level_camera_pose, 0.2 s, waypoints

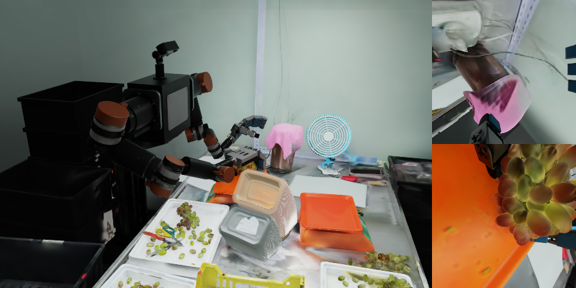R 141 802 1796, 9 98 16, -98 12 -18, 60, tips -100 -50 144, -116 -135 144, -85 -147 139, -53 -153 133. L 255 735 2199, 86 39 -33, 35 2 94, 144, tips -105 36 147, -157 205 127, -127 221 126, -94 234 127. Camera 935, 0 34 94, 100 0 0
R535701699509598516402512482060t500500500i500500500m500500500r500500500 L564684800586539467535502594144t500500500i500500500m500500500r500500500

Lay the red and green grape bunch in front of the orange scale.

R535701699509598516402512482057
